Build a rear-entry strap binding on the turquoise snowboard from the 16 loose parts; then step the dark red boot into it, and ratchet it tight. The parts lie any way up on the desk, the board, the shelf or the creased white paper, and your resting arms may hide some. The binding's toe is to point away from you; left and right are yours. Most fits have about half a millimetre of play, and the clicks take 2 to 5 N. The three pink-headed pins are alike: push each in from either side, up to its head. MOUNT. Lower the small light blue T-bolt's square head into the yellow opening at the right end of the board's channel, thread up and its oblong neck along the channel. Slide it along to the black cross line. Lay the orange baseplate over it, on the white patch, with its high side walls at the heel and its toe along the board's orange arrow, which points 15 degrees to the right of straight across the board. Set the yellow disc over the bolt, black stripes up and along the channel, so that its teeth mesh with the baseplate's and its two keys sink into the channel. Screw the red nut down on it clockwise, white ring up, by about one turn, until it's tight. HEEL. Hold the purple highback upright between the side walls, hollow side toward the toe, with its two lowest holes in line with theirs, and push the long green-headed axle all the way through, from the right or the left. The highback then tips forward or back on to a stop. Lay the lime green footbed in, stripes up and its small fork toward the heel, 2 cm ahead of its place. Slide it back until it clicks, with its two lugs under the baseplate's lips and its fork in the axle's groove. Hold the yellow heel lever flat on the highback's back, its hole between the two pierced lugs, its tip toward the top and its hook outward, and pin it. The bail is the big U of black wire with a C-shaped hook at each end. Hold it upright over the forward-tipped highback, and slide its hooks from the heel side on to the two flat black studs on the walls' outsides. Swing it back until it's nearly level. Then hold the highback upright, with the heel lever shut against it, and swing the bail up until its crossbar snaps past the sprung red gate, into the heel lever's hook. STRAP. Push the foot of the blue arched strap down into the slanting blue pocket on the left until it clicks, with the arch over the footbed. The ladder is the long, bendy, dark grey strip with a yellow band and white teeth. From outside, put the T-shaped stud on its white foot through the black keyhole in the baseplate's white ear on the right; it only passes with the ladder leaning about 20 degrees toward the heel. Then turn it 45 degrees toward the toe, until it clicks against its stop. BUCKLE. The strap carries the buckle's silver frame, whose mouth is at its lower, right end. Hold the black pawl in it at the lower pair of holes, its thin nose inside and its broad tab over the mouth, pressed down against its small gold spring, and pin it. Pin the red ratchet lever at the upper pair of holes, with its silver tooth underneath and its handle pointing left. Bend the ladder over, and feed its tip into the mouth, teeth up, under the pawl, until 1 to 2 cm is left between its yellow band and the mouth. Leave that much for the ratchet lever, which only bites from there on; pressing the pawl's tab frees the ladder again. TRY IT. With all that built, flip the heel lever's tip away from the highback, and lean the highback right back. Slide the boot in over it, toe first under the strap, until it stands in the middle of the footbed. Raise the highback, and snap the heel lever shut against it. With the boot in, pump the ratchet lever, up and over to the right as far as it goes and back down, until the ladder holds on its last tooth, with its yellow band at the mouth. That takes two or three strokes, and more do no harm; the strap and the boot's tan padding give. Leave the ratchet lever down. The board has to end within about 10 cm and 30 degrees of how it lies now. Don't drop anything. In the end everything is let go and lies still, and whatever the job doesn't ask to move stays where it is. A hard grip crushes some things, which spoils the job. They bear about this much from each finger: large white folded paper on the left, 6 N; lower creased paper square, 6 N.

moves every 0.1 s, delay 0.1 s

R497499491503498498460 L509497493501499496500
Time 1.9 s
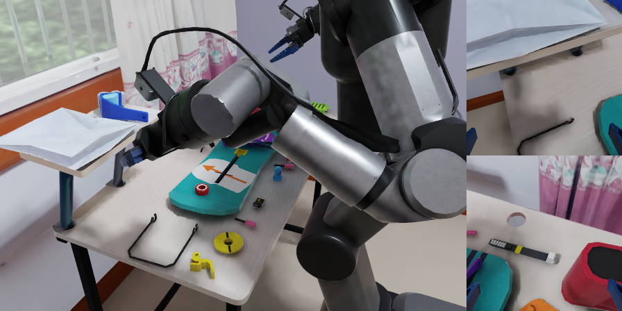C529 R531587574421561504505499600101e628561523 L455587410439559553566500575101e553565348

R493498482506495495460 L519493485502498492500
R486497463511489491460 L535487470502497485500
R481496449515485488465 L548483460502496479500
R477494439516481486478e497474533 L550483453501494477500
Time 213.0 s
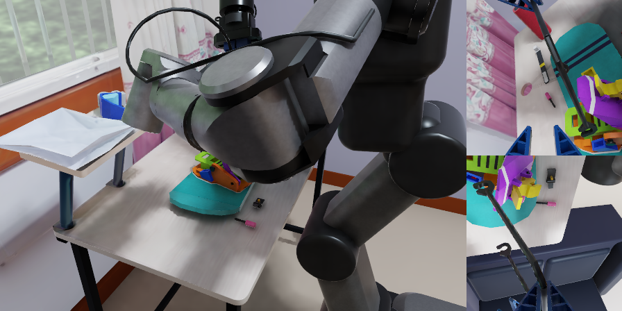C529 R501574480501580441589472464004e558511554 L482583456521539590568561458017e505540342

R506523498494520482497e506522502 L520546459506491503500
R503526499496511490497 L518544461506491502500
R499529501498505494497 L513532471504493501500
R498532502 L509522480502495500500
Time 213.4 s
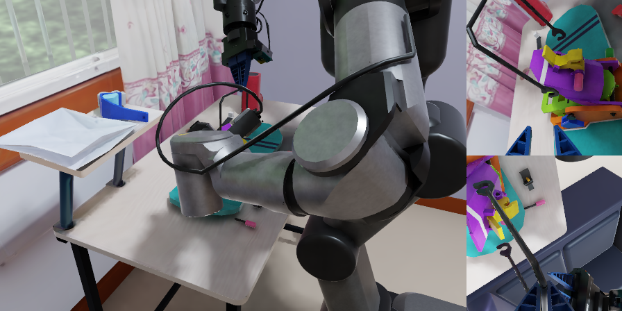C529 R503583480503575434568450447004e559518555 L489601440509530595567568472017e528549335

R498531502 L503510491e516509503
R499530501 L501505497e507506503
R499522501
R500516501
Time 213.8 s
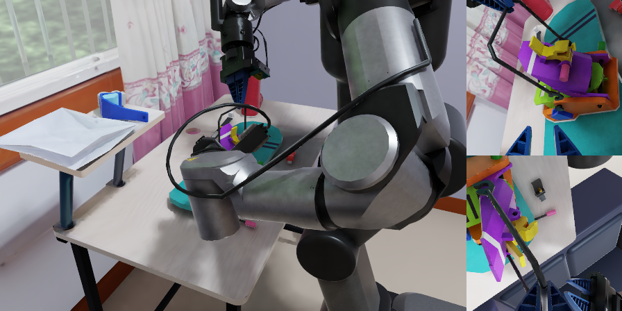C529 R502594481503575433568449447004e558524553 L491604437506529596568569475017e535552336

R499508500
R500504499
Re502505500
Re502505500
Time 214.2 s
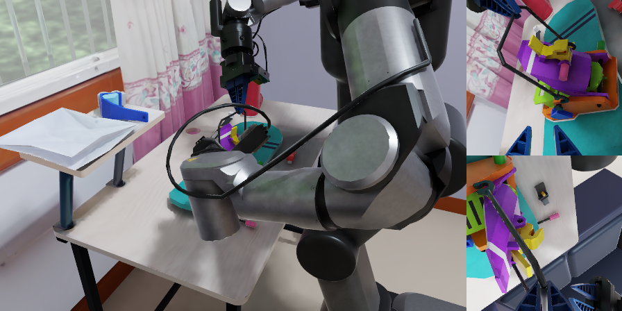C529 R502597481504575433567449447004e557526553 L491605437506529596568569475017e535552336

hold
hold
hold
R500502501
R500503502501500501497
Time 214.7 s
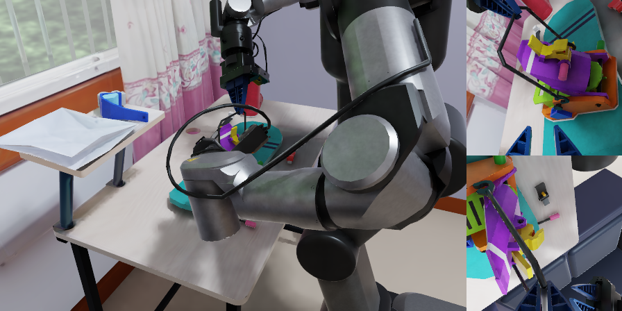C529 R502598481504574433567449447004e558527552 L491605437506529596568569475017e535552336

R499504502
R500504501
R500505501
R500506501
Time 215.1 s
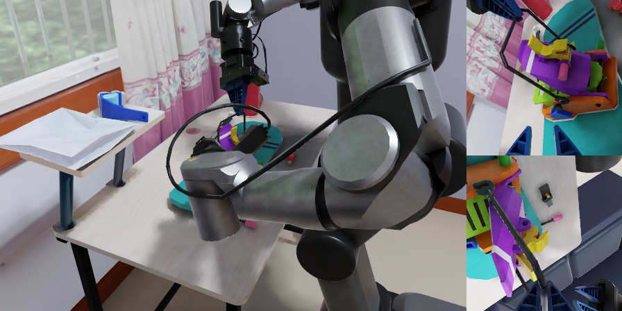C529 R502599481503575434568450446004e558528552 L491605437506529596568569475017e535552336

R500506501
R500506501
R499505500
R499506501
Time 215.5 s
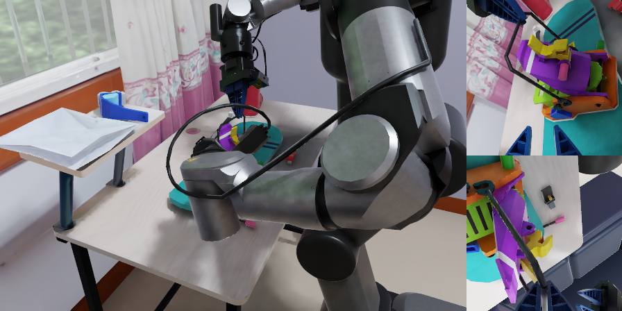C529 R502601481503575434568450446004e558529552 L491605437506529596568569475017e535552336

R500504501
R499502502
R497501502
R497501502
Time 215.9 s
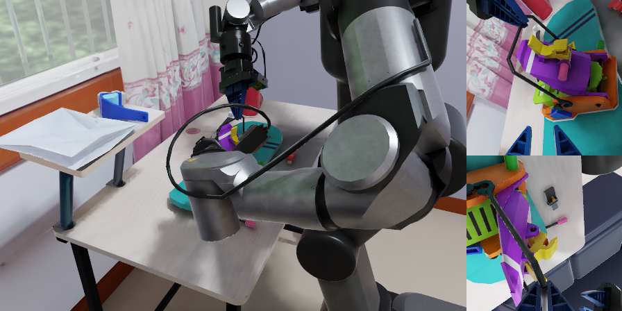C529 R501602482503575434568450446004e557529552 L491605437506529596568569475017e535552336

R498500502500500501497
R498499502501500502497
R497499502
R498500502501500502497
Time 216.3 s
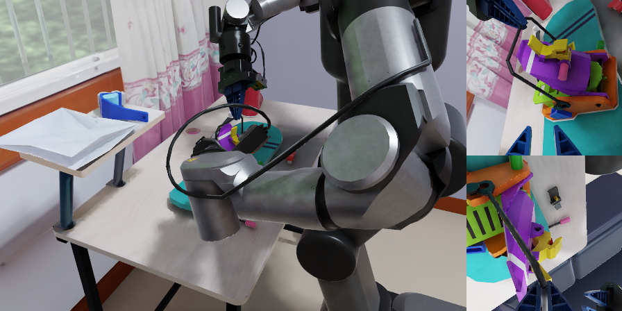C529 R500602483502575434568451446004e557529552 L491605437506529596568569475017e535552336

R497500502
R497500502502500502497
R497500502
R498499503501500502497
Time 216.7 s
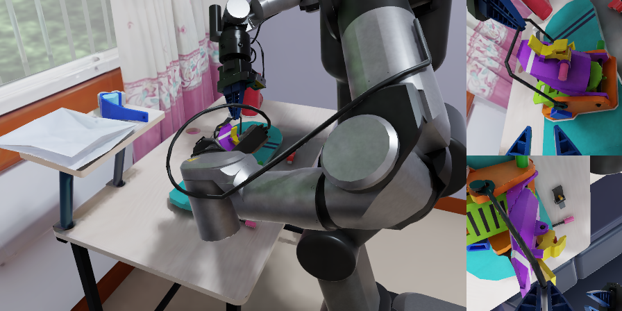C529 R499602483501576435569453445004e557529552 L491605437506529596568569475017e535552336

R498499503501500502497
R498499502502500502497
hold
R499500501501500502497
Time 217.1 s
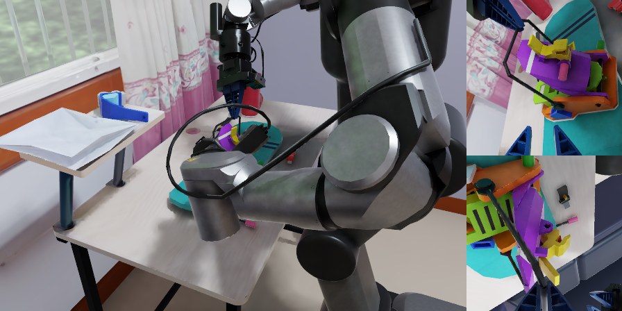C529 R499602484499578437570455444004e558528552 L491605437506529596568569475017e535552336

R499500501502500503497
R499500501502500502497
hold
hold
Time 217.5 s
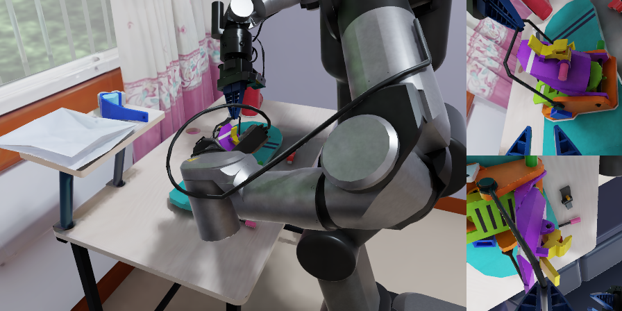C529 R499602484498578438571458444004e558528553 L491605437506529596568569475017e535552336

hold
hold
hold
R502500499502501504497
R505500497504500507497
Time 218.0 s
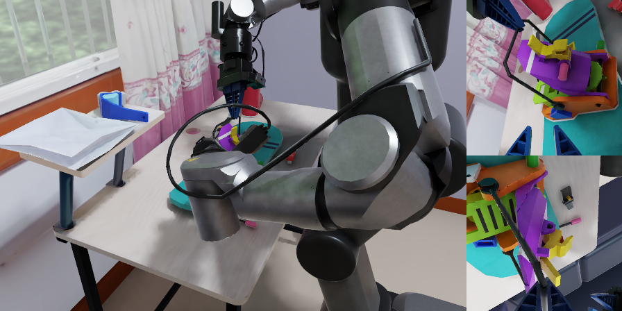C529 R499602484496579439571460443004e559527553 L491605437506529596568569475017e535552336

R510501493506499508497
R512502492508500510497
R514502491508499511497
R515503490508499511497
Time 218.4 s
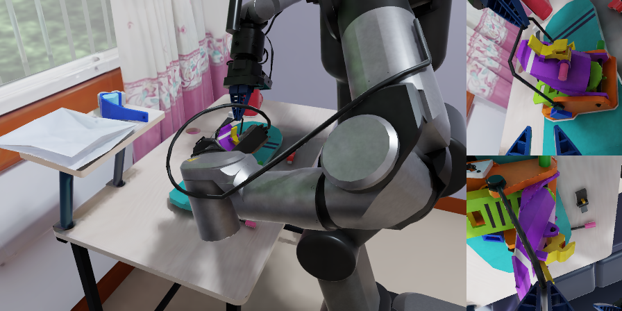C529 R501603481484584448575476439004e563523555 L491605437506529596568569475017e535552336

R514505490509499511497
R515506490509498511497
R515507490508498510497
R516509489506499508497
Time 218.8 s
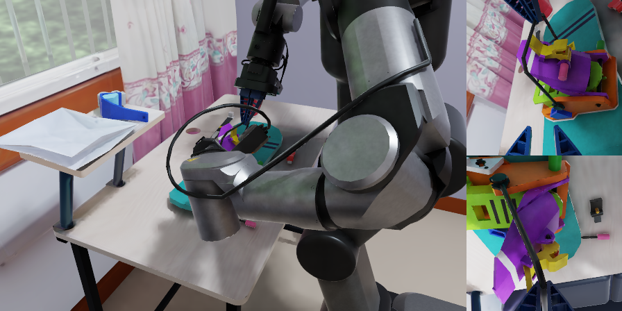C529 R505604478469586460578498437004e565522557 L491605437506529596568569475017e535552336

R518512488503500502497
R520514486499500498497
R518515487497499496497e504518497
R517516489496500494497
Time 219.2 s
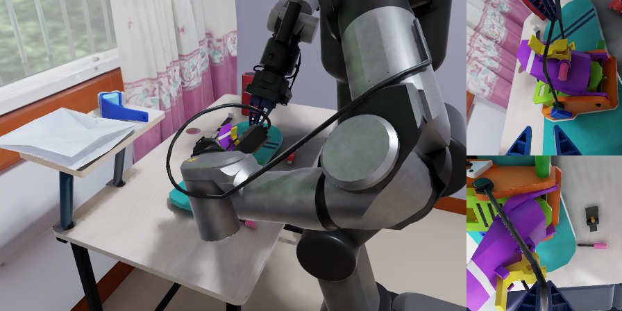C529 R511608474466586462578504438005e567528556 L491605437506529596568569475017e535552336

R515517490496501494497
R514518491497500494497
R513519492497500494497
R511519493496500494497
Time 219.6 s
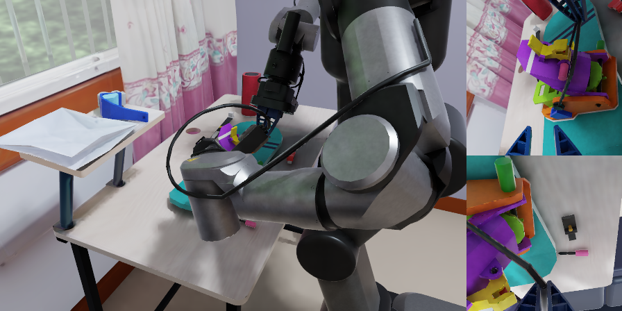C529 R516614470472586458578495438005e567533555 L491605437506529596568569475017e535552336

R510520494497500495497
R509520495497500496497
R508521496498500497497
R507522497499500497497
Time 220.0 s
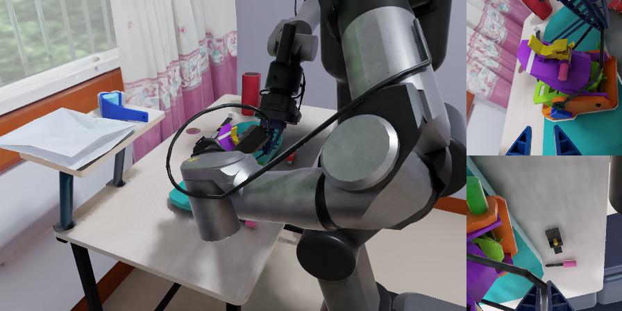C529 R519622467476585453578488439005e567537553 L491605437506529596568569475017e535552336

R505519498
R504516499
R503509500
R502504501
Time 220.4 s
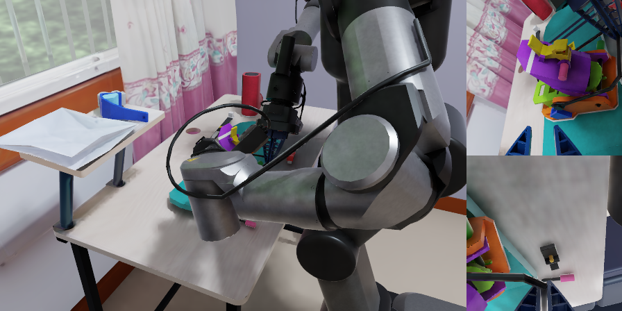C529 R520628466478585452578486439004e568541552 L491605437506529596568569475017e535552336

R501502501
R501502501
R501502501
R501502501
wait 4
L500499503499503506525
L500499506497506512525
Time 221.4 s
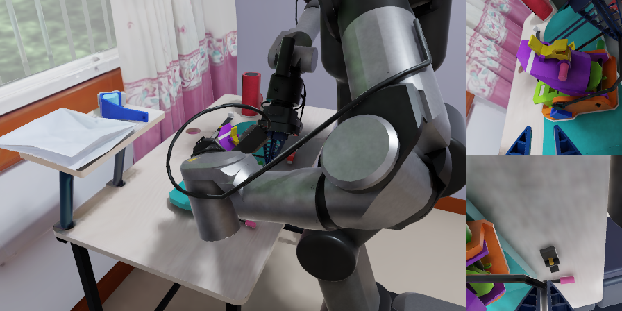C529 R521628466478585452578486439004e568541552 L491605437506529596568569475017e535552336

L500498514495512523514
L502498518493517532500
L502496522493521536500
L503497523492524537500
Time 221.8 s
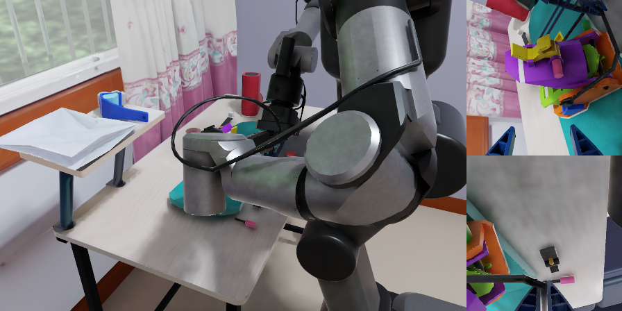C529 R521628466478585452578486439004e568541552 L491605442511540591530586458042e529552337

L502496523493526536500
L502496523494528535500e471504514
L502497523495530534500e470507518
L502495525496531533500
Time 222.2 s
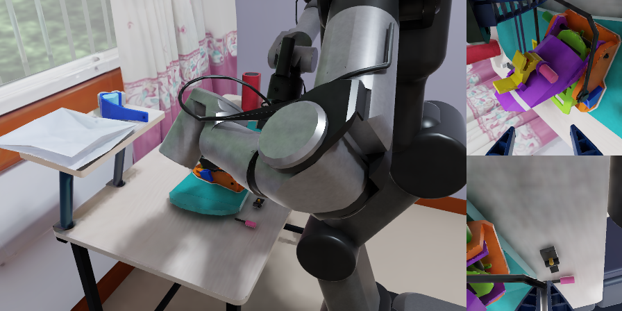C529 R521628466478585453578486439004e568541552 L492605451519557580465580451042e517551341

L502495524497532532500
L503495524497534530500
L502497524497535528500
L500497524498536527500
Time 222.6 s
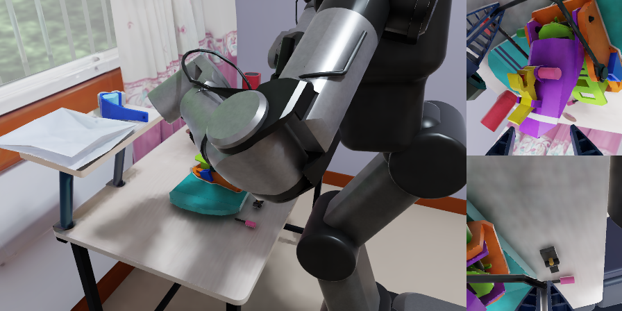C529 R521628466478585453578486439004e568541552 L493604460525571566415549479042e503552352

L501496524499538525500
L501496524499539523500
L500497522500537520500
L500497521500536518500
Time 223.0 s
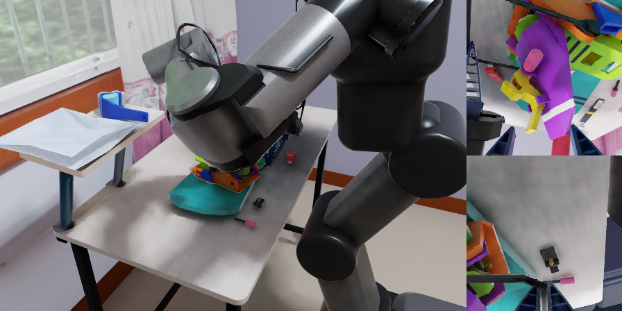C529 R521628466478585453578486439004e568541552 L493603469530582549406515532042e489551369

L501498515500526512500
L501498511500517508500
L501500504499508504500e491487509
L501499502e493489502
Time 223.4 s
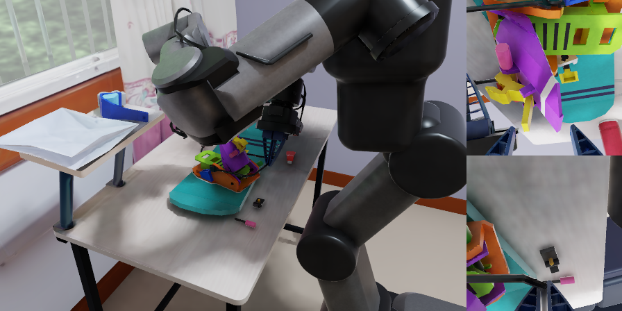C529 R521628466478585453578486439004e568541552 L494603475531586539421500561042e483548381

L499501498
hold
hold
L501505502
L503510504
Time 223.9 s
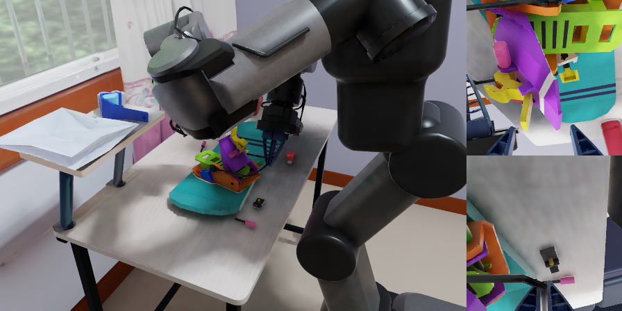C529 R521628466478585453578486439004e568541552 L494603475531587539422500562042e482546382

L506516507
L508520508e501503506
L510513503e499499501
L510505496
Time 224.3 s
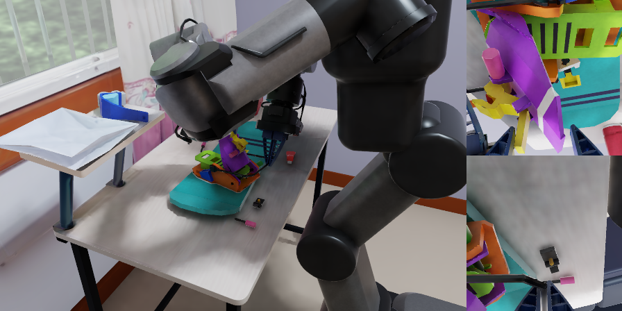C529 R521628466478585453578486439004e568541552 L496609478531587539422500562042e483547383

L513499491
L518497486
L520497485
L519499485
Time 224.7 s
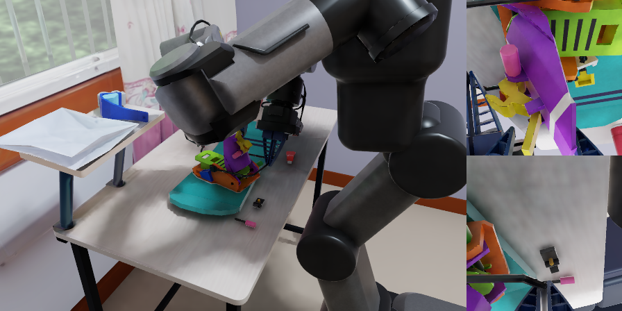C529 R521628466478585453578486439004e568541552 L502608474531587539421500562042e483547379

L519501485
L519502484
L515503487
L511503491
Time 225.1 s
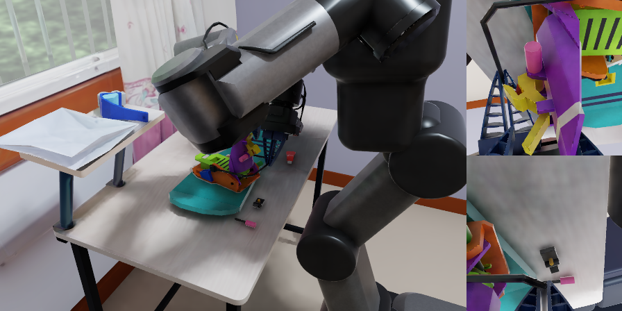C529 R521628466478585453578486439004e568541552 L509608468531587539422500562042e485547374

L506502496501500499460
L503501498501500499460
L500500499500500500473
L499500499500500500477
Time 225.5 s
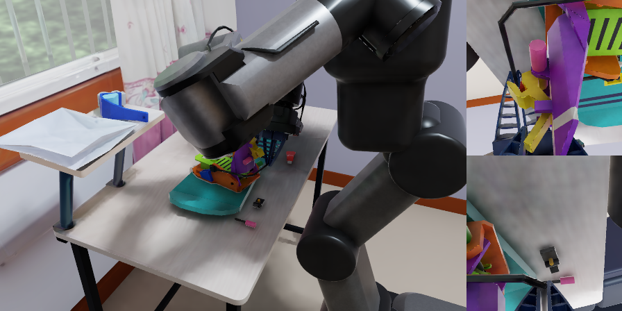C529 R521628466478585453578486439004e568541552 L512609466532586539422500562024e486547371

L499500500500500500477
L499500500500500500477
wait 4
R499498500
R499495500
R498492501
R497490501
